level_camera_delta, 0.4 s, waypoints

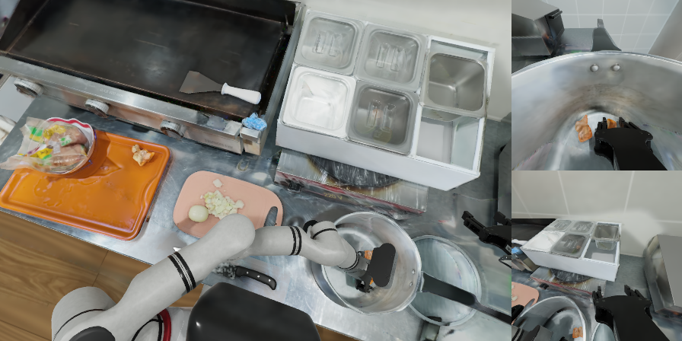R 487 591 119, 1 67 74, 100 0 -2, 62. L 334 868 -6, 56 79 -25, -41 1 -91, 34. Camera 901, 0 93 36, 100 0 0

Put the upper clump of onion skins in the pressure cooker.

R500500500500500500501 L499501496499500500503
